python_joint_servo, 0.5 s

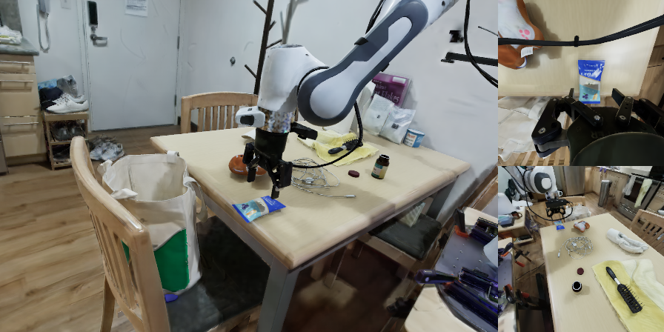R joints 18 31 10 -115 -10 145 -46, 529 278 66, -1 -2 -100, -99 13 1, 87. Camera 143 820 433, 57 -70 -42, -72 -68 15
arm.servo_j([0.314, 0.542, 0.174, -2.010, -0.181, 2.533, -0.808])
arm.gripper.move(0.087)

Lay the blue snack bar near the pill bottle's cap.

arm.servo_j([0.322, 0.672, 0.156, -1.969, -0.208, 2.629, -0.808])
